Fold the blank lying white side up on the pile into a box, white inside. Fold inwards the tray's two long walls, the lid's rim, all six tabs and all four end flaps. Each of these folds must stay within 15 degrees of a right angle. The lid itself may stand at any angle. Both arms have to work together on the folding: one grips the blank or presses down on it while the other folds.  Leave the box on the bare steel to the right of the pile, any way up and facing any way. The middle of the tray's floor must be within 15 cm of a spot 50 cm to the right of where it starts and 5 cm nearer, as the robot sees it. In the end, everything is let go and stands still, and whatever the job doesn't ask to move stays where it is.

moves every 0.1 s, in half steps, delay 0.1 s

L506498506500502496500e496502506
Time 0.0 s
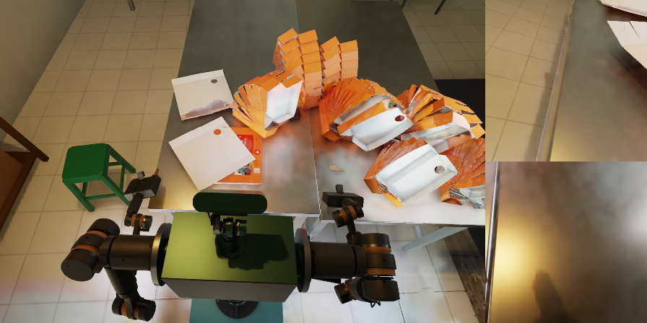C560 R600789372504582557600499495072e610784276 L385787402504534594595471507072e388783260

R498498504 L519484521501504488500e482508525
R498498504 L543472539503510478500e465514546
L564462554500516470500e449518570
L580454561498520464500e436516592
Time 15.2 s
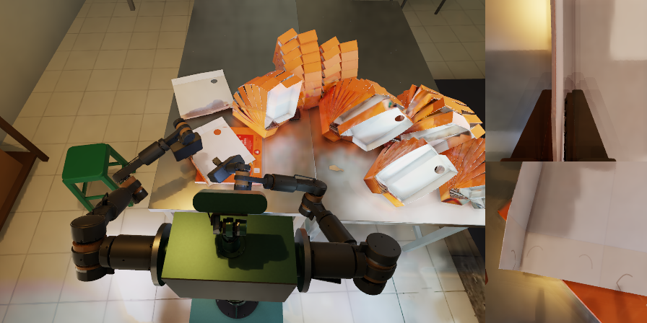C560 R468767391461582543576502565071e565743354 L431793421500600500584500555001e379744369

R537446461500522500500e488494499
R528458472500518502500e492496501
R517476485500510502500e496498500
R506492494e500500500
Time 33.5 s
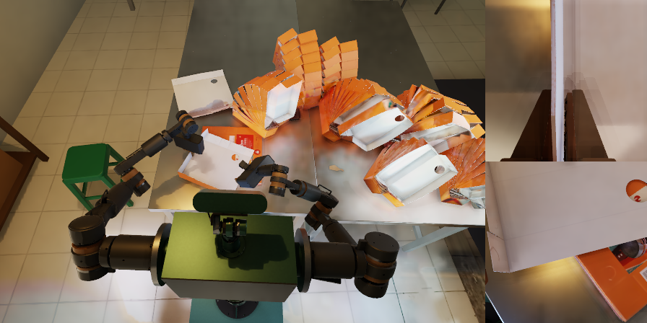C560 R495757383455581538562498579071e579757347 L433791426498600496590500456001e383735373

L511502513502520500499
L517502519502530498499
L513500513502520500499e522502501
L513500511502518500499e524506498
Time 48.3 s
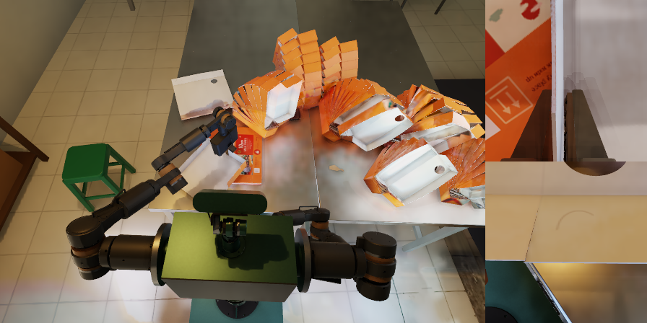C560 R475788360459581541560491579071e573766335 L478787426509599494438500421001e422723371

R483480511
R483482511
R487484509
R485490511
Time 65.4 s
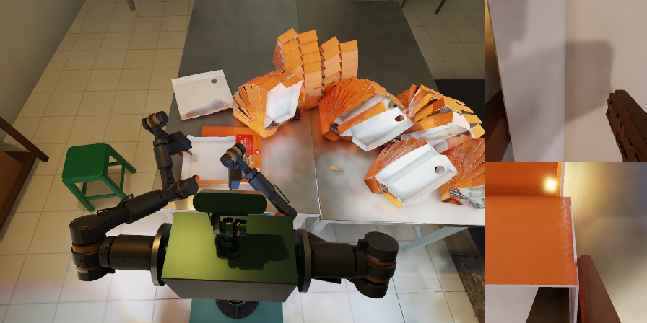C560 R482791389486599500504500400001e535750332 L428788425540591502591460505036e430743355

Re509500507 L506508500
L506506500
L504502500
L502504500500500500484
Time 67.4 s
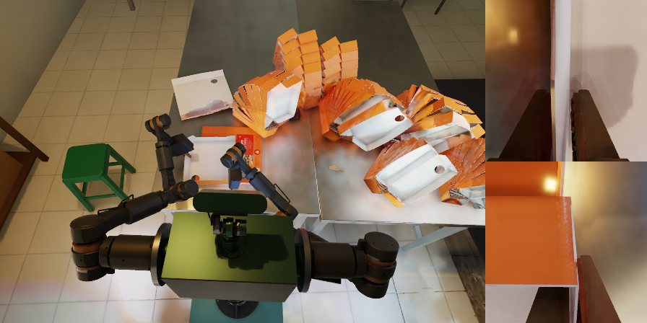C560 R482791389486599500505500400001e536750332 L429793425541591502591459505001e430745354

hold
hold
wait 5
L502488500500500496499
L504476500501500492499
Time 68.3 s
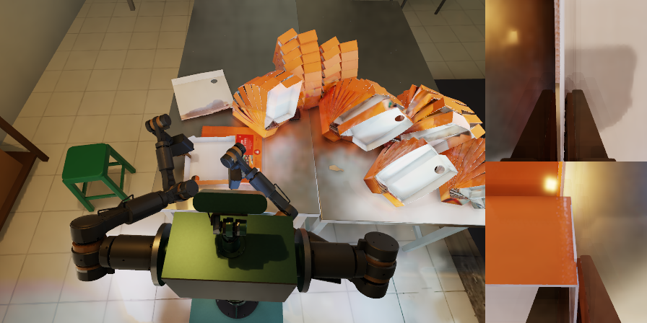C560 R482791389486599499506500400001e536750332 L429793424541591502591459505001e430745354

L506472502501500490499
L506472502501500490499
L504472502501500492499
L504472502499500492499
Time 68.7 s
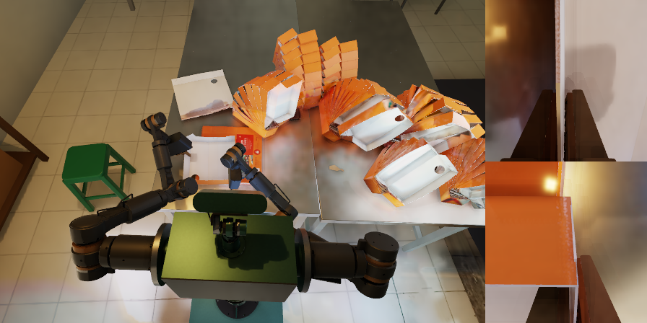C560 R482791389486599499506500400001e536750332 L429788424547588502588453505001e429743355

L506472502499500490499
L504482502
L508486501502500496499
L516480501502500494499
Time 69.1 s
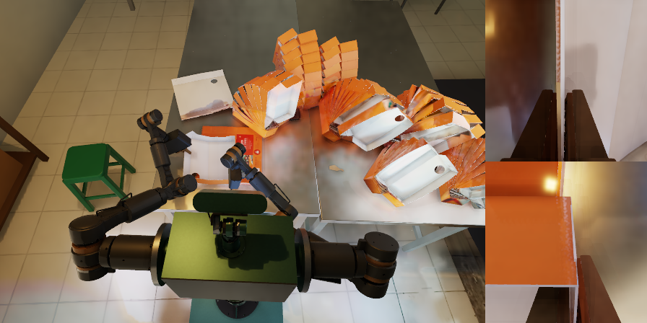C560 R482791389486599499505500400001e536750332 L431783424552586502585448505001e429741357

L518476501501500492499
L518478501501500492499
L518478501499500492499
L518476503499500492499
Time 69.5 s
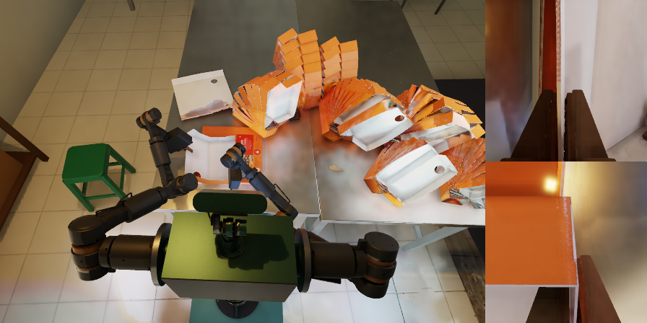C560 R482791389486599500505500400001e536750332 L434779425557582503582443505001e431739357

L518478503501500492499
L510486501e496506500
L510486501500500496499e494506500
L514484501500500494499
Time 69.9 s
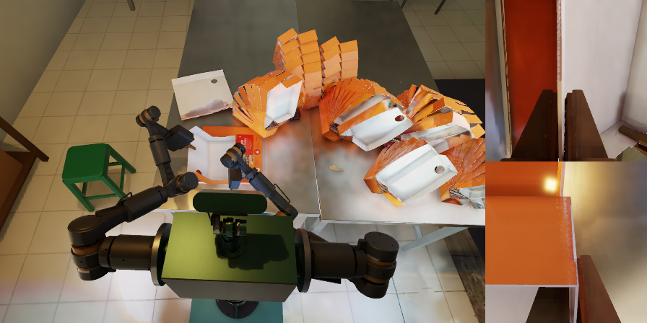C560 R482791389486599500505500400001e536750332 L438774425561579503579439504001e431738358

L518478501501500492499
L518478501501500492499
L520478501499500492499
L516480501499500492499
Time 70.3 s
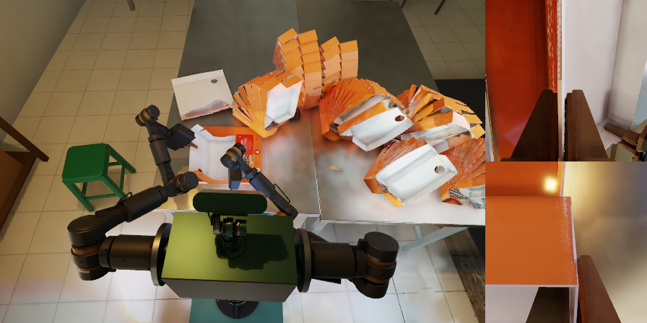C560 R482791389486599500505500400001e536750332 L441770425565576503576435504001e432737358

L514478501501500490499
L514476501501500488499e494504502
L516474501501500486499e492506503
L508484501499500490500
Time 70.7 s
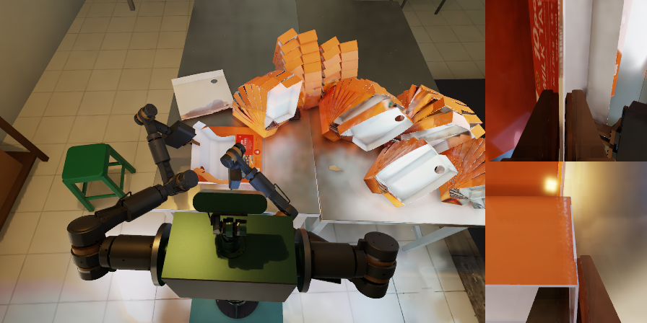C560 R482791389486599500505500400001e536750332 L445764425572569504569428504001e432736358

L512488501501500488499
L518486503503500480499
L508502501499500492499
L494520498499498510499
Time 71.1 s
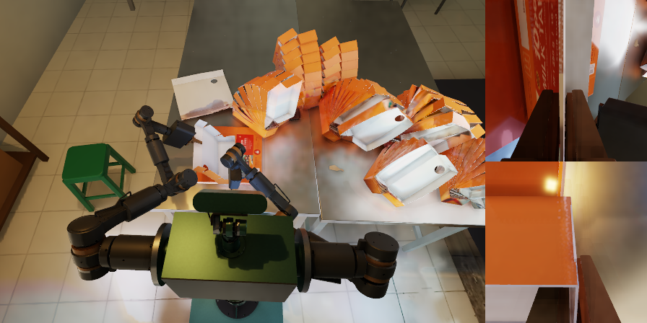C560 R482791389486599500505500400001e536750332 L447763425578563504563422503001e431736358

L496518498498500524499e501514492
L498514500498500532499e504510494
L498510500498500536500
L500510498498500536500
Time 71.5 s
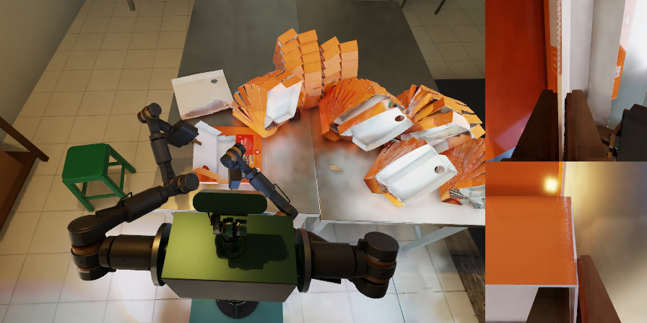C560 R482791389486599500505500400001e536750332 L446766425561579503579439504001e432737358

L500510500498500536500
L500510500498500534500
L500510500498500534499
L500510500496500536500
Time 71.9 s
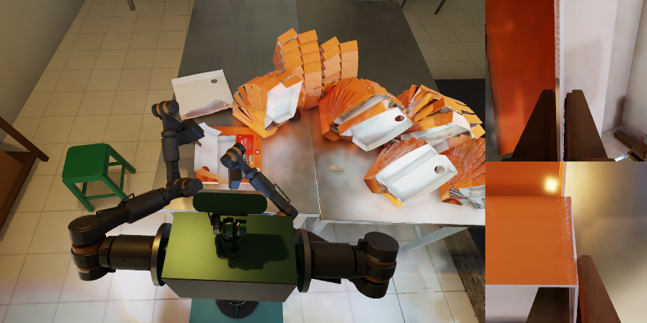C560 R482791389486599500505501400001e536750332 L445768425538593502592462505001e435736357

L500508500496500536500
L502508500498500536500
L502508500498500536500
L502508500498500536500
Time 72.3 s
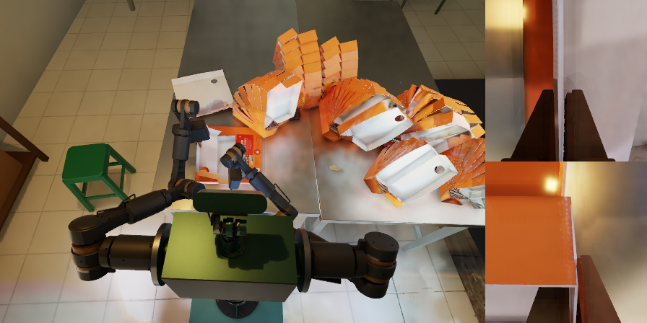C560 R482791389486599500505501400001e536750332 L445770426510599501599490505001e438734356

L502506500498500536500
L502506498498500536500
L502504500498500536500
L502504500496500536500
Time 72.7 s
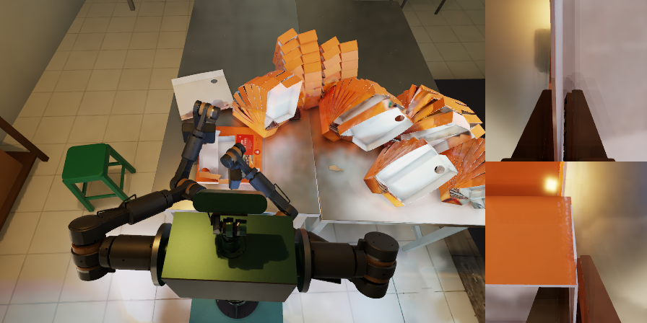C560 R482791389486599500506501400001e536750332 L445773425482598499598518506001e440731357

L502502500496500536500
L502500500498500534500
L504496502499500520540
L504490502500500504540
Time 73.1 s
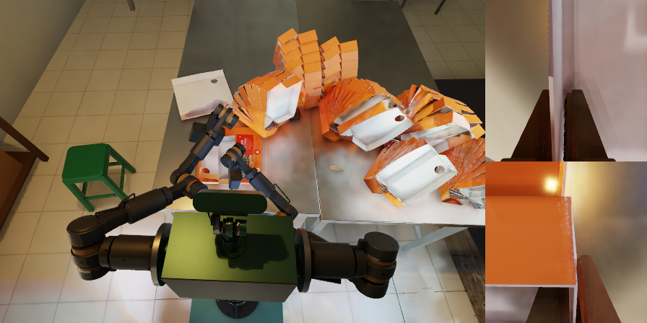C560 R482791389486599500505501400001e536750332 L445774425461592497592540505009e441725359

L506482502500500500530
L510476501500500500519
L512472501500500500508
L512474501e497484508
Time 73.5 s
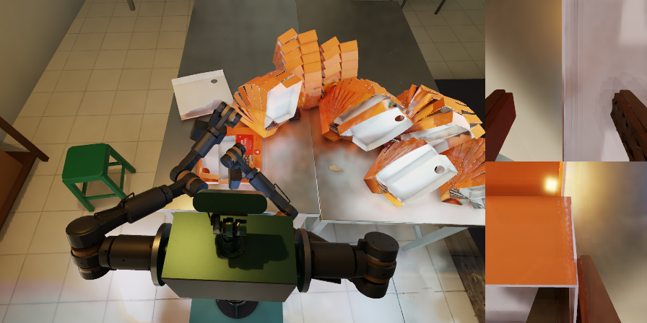C560 R482791389486599500505501400001e536750332 L447769426461592497592539505040e441721360

L510474501e495486508
L506476502
L504476502502500496500
L502474502501500492500
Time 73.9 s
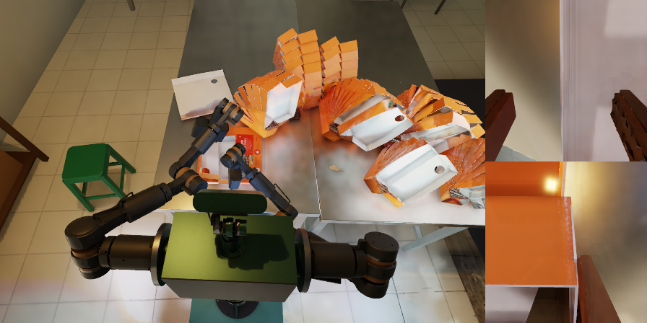C560 R482791389486599500505501400001e536750332 L449764425462592497592538506040e441718361

L500472500501500490500
L500472500501500490500
L500474500499500492500
L500472500501500492500
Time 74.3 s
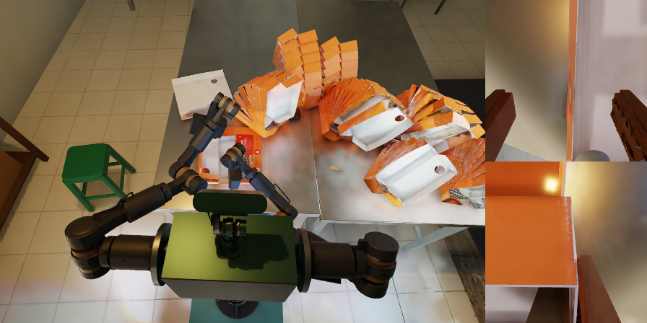C560 R482791389486599500505501400001e536750332 L449758425468595498595532506040e441718362

L500472502501500490500
L500486500e489500509
L496484500502500496500e487504509
L494478500501500492500
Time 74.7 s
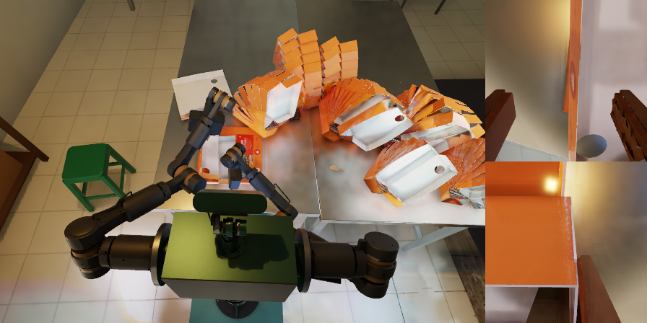C560 R482791389486599500505501400001e536750332 L449752426473596499596527506040e440717363

L494474500499500490500
L494472500499500490500
L494472500501500490500
L494474500501500490500
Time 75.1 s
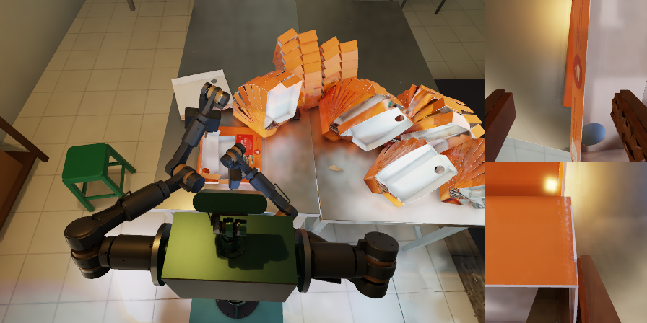C560 R482791389486599500505501400001e536750332 L447748425480598498598520506040e438716364

L494474500501500492500
L494474500501500492500
L496488500
Le490502507
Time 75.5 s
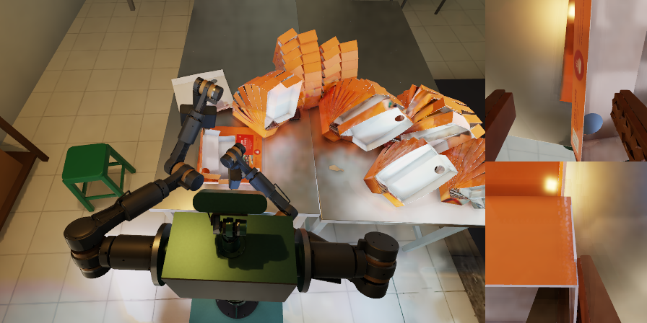C560 R482791389486599500505501400001e536750332 L446743425486599499599514506040e437715365

Le492502505
hold
hold
hold
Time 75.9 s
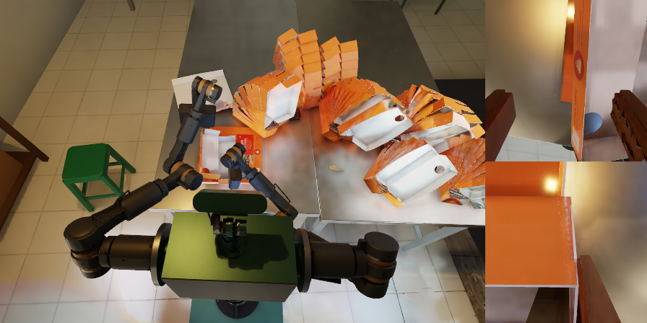C560 R482791389486599500505501400001e536750332 L446743425486599499599514506040e436715365

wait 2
R500496500
R500490500
R500482500
R500474500
R498470500
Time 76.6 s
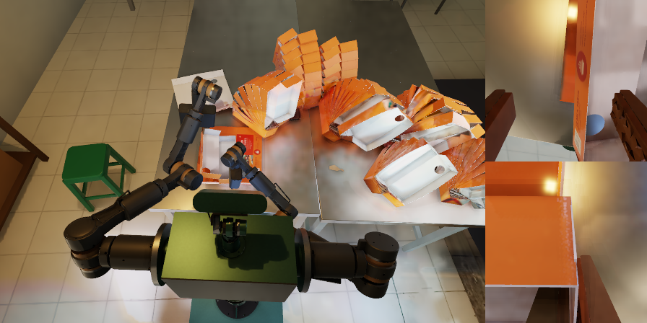C560 R483789389486599499505500400001e536749333 L446743425486599499599514506040e436715365

R498472500
R498472500
R500476502
R500488502
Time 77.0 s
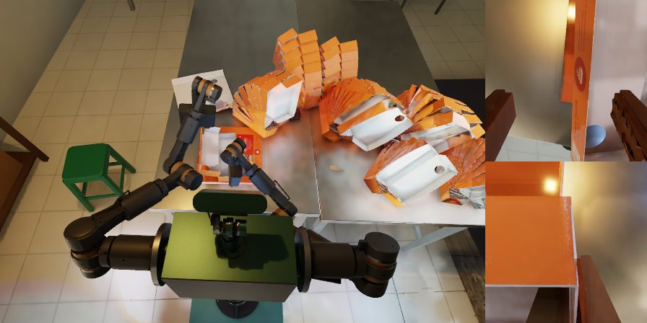C560 R483783389486599499505500400001e535747334 L446743425486599499599514506040e436715365

hold
hold
hold
R502498500e498502498
R514492501504496502499e497508490
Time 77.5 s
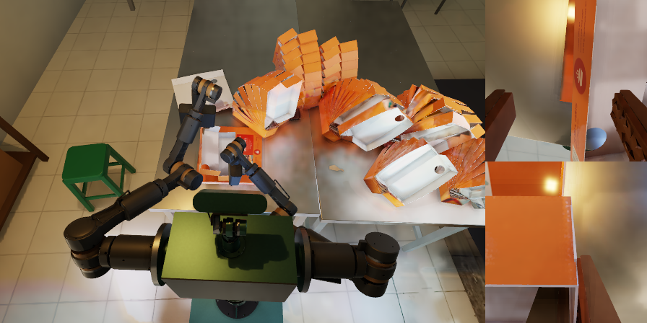C560 R483782389486599499505500400001e535747334 L446743425486599499599514506040e436715365

R530486504506492504499e495518480
R548484503508492503499e492522470
R568486497508494501499e492526464
R584492490e489528461
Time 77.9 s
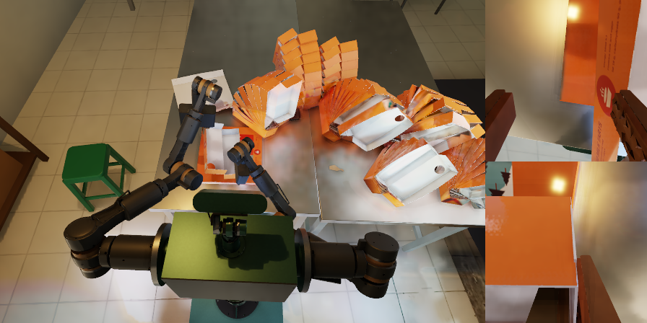C560 R494779390485599505510507401001e534751329 L446743425486599499599514506040e436715365

R599502481e489526457
R604512467496504500499e489526455
R601520455492508499499e489522457
R589522452492508501499e489518461
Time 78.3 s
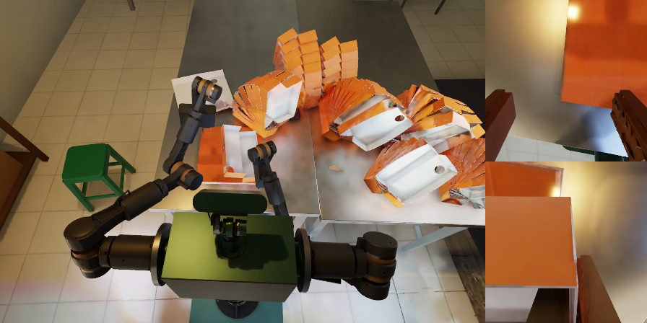C560 R516781383486599503508504400001e532756320 L446743425486599499599514506040e436715365

R571522455492508501499e492514468
R540514467492506501499e495508482
R515504487e498502494
R504502498
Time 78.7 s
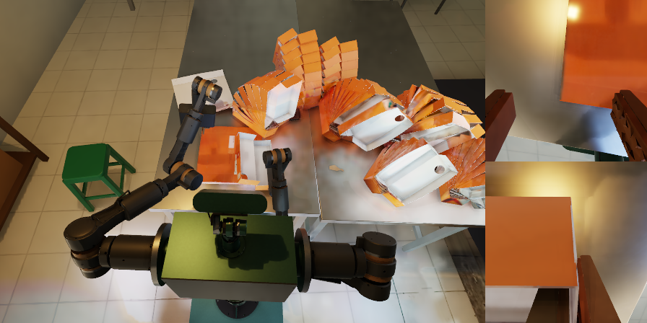C560 R526784377486599499504500400001e530758316 L446743425486599499599514506040e436715365

hold
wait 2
R508500501e500500500
R528502506502500500499e502500504
R553506512e505502508
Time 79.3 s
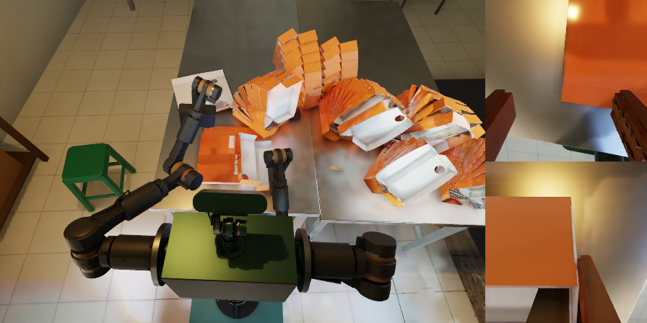C560 R529784377486599499505500400001e530758316 L446743425486599499599514506040e436715365

R575510513504500502499e507502512
R593512508e507502514
R602516497502502500499e507500516
R603520489e505500516
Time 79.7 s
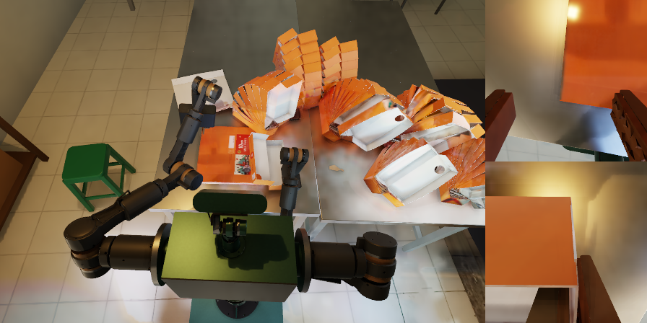C560 R548787378486599501506502400001e531758319 L446743425486599499599514506040e436715365

R599524477e505498516
R586524468496502500499e505498514
R572520467e505498514
R550516473496502500499e503498510
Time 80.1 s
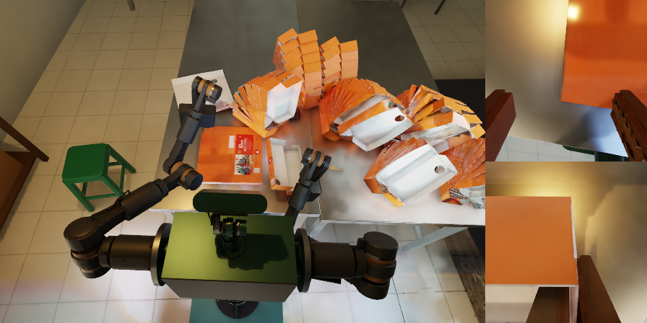C560 R567791372486599500505501400001e532758321 L446743425486599499599514506040e436715365

R527510482e502498506
R510504493e500500502
hold
hold
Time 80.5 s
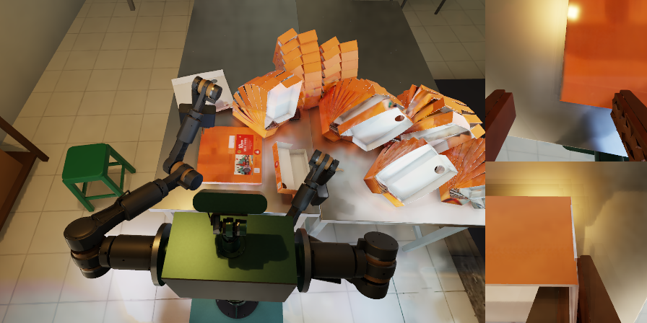C560 R570793370486599499504499400001e533758322 L446743425486599499599514506040e436715365

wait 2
R500508500
R500516500
R500516498
R500514498
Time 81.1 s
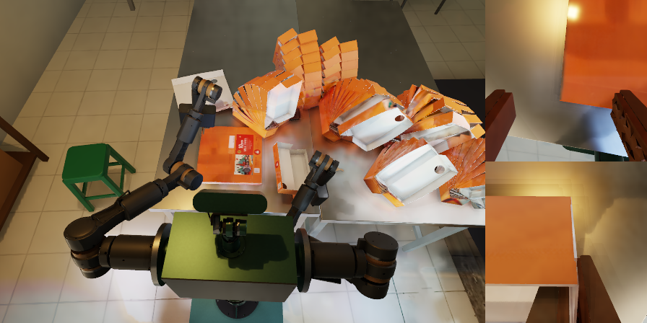C560 R571795370486599499504500400001e533759322 L446743425486599499599514506040e436715365

R500512500e509514491
R500512500e511514491
R502508500500498500515
R500506498500498500515
